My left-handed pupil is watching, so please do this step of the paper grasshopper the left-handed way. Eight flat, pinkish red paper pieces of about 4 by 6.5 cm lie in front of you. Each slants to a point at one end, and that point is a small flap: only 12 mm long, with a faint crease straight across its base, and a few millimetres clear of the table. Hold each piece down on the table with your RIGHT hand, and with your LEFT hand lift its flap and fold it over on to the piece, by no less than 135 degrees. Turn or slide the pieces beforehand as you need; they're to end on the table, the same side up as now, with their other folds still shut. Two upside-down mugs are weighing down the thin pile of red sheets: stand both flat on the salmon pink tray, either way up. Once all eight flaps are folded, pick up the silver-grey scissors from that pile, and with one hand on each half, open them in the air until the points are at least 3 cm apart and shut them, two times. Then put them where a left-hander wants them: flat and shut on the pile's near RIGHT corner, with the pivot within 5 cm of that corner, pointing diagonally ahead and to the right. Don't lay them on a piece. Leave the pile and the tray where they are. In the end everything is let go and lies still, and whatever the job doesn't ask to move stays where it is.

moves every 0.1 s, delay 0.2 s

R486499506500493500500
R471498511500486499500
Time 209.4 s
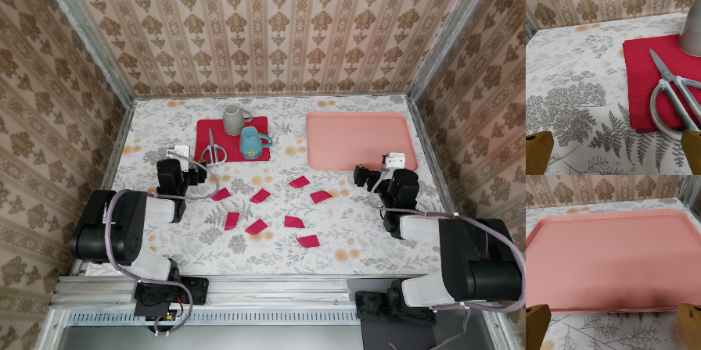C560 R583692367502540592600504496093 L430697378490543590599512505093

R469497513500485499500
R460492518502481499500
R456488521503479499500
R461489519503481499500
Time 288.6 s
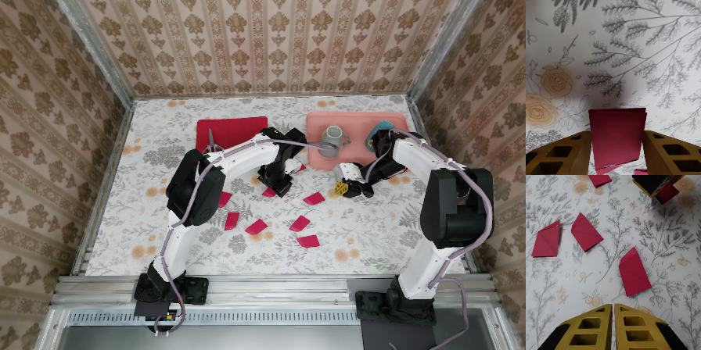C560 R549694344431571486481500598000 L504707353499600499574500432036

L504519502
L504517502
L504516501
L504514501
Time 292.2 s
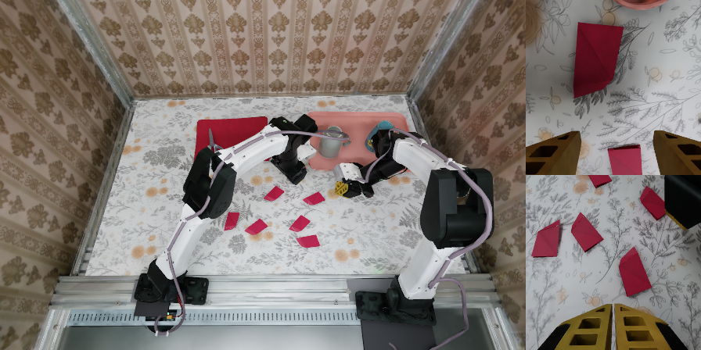C560 R549694344431571486481500598000 L517705368510599509564501423051

L510495517502507494500
L508497514502507494500
L508498514502507493500
L509498515503507493500
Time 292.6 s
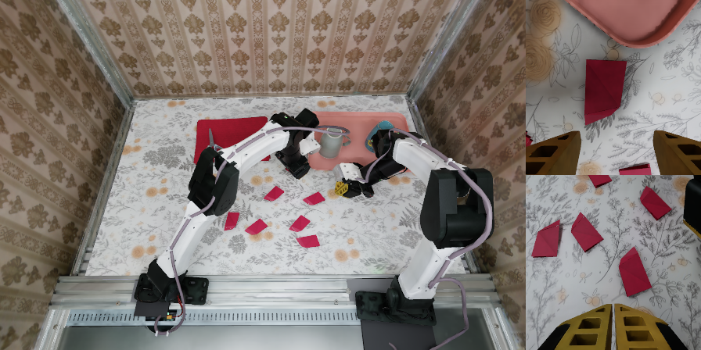C560 R549694344431571486481500598000 L520704373514598511559501419051

L509499517504507492500
L510499518504507492500
L510499518504507491500
L509500516503506492500
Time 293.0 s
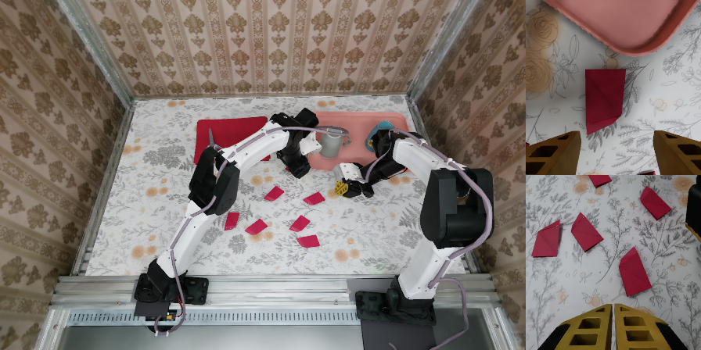C560 R549694344431571486481500598000 L521705374517598512554501416051

L507499513502505493500
L505499511502504495500
L504499509501503496500
L503499509501502496500
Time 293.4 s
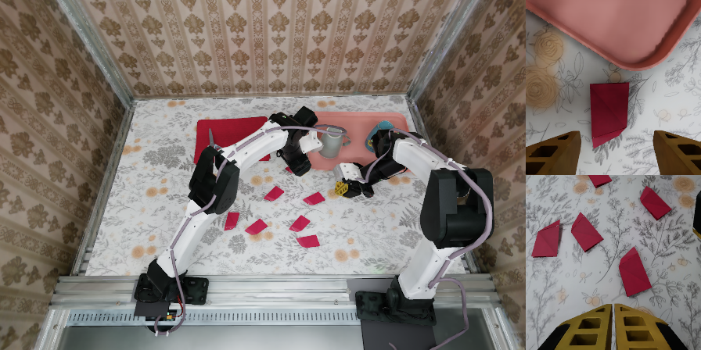C560 R549694344431571486481500598000 L523705376521597513551501414051

L503498509501502496500
L504496509502502495500
L503496509502501496500
L503496507501501497500
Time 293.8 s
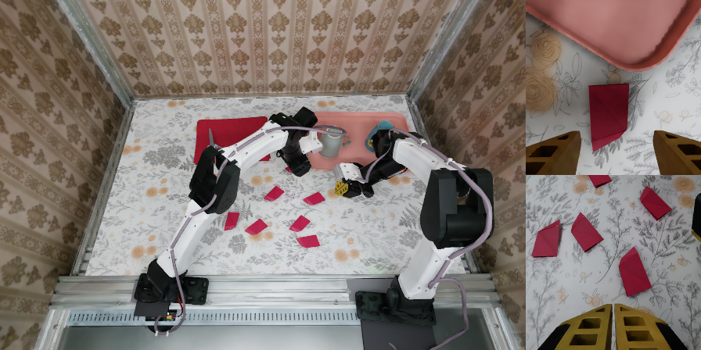C560 R549694344431571486481500598000 L523706377522597513550500414051

L502497503
L502498501
hold
hold
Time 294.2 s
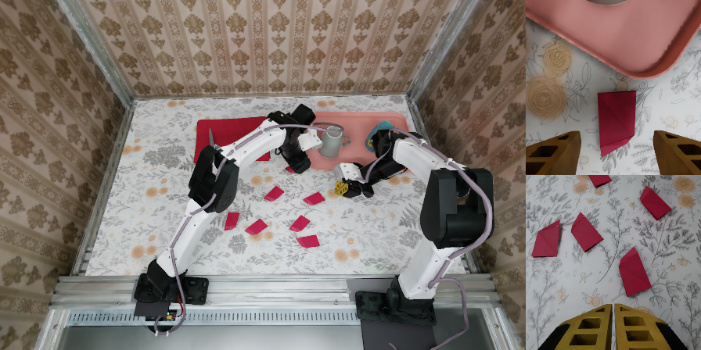C560 R549694344431571486481500598000 L524705379525596514550500413052

hold
L501506500
L501512500500499500500
L501516500
L500517499
L499518497
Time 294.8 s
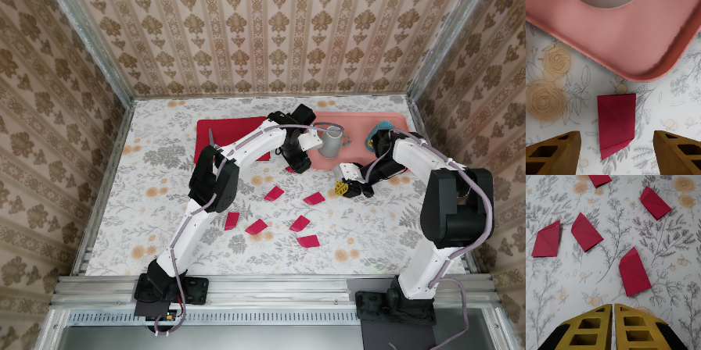C560 R549694344431571486481500598000 L524706379526596515549500413052

L498519497
L497519496
L497519495498498502500
L497518495498498502500
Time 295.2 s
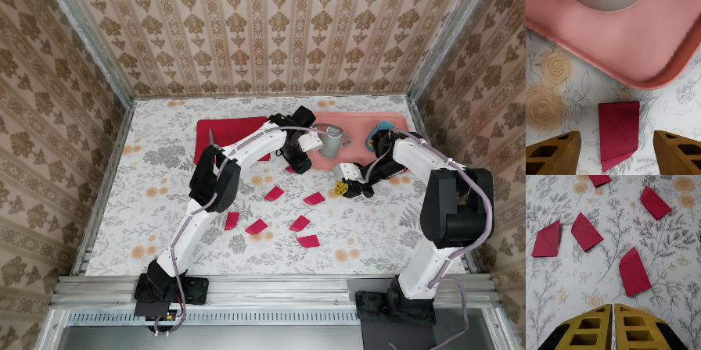C560 R549694344431571486481500598000 L525708380527595516549500413052

L497517496
L497515496
L496513495
L496512495498498502500
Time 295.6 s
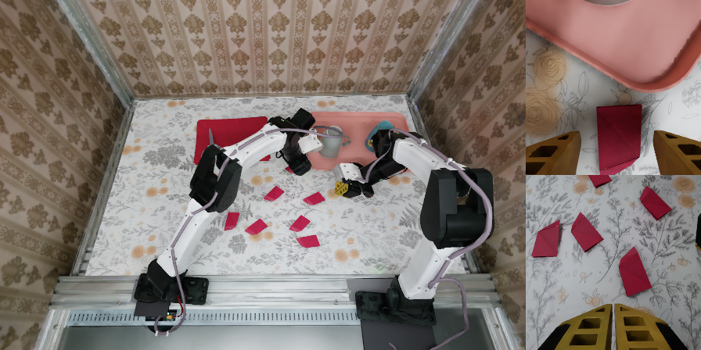C560 R549694344431571486481500598000 L525710380527595516549500413052

L496511495498499502500
L496510495498499502500
L496510495498498502500
L496508495
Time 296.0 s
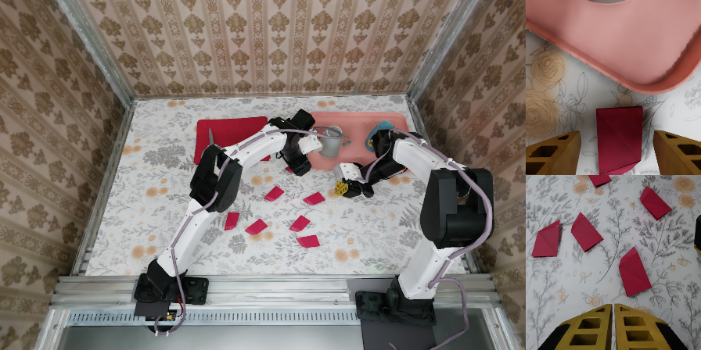C560 R549694344431571486481500598000 L525711380527595516549500413052

L498505497
hold
hold
hold
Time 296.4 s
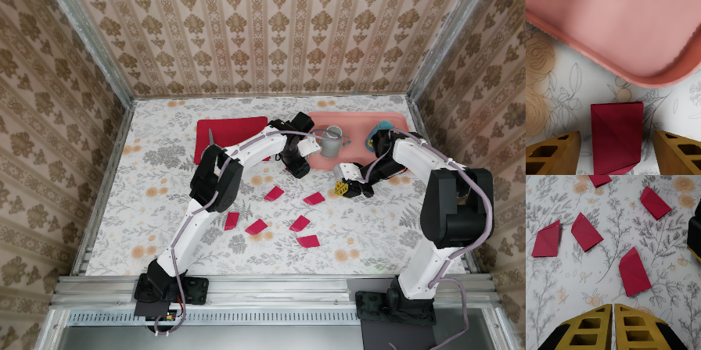C560 R549694344431571486481500598000 L524714379525596514550499413052

L499500500501500500495
L499500500501500501495
L499500500500500500495
L499500499500501500495
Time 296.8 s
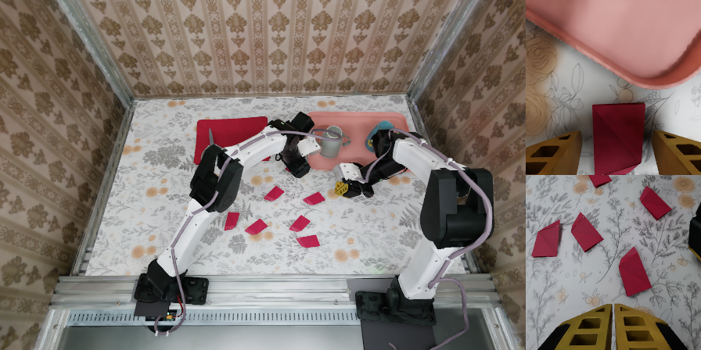C560 R549694344431571486481500598000 L524714379525596515551500414049

L499500499499501500495
L500500498499501500495
L499500498499501501495
L500500497499501501495
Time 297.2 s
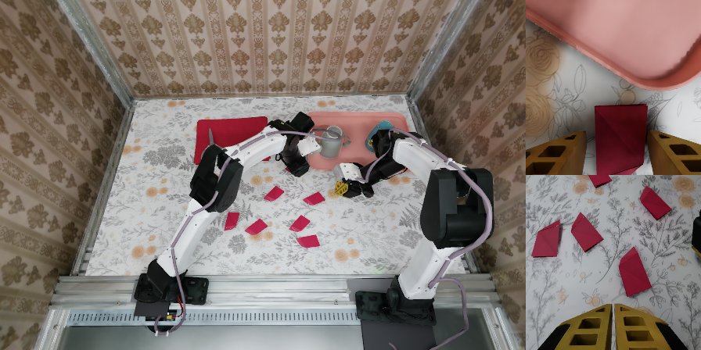C560 R549694344431571486481500598000 L524714380525596515551500414042

L499500498499501501495
L499500498499501500495
L499500499499500500495
L499500498499501501495
